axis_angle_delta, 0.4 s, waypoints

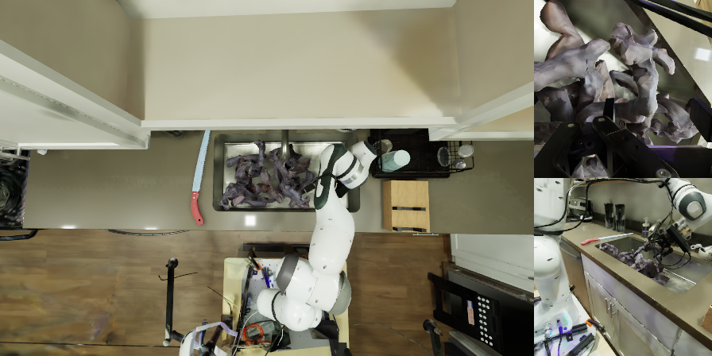R 480 -64 70, -42 57 -71, -45 55 70, 70. Camera 420 54 1150, 9 6 -99, 5 -100 -6

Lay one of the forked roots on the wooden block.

position: -0.1 0.7 -0.6; rotation: 0.95 -0.16 0.26 2.5; gripper: 7.0
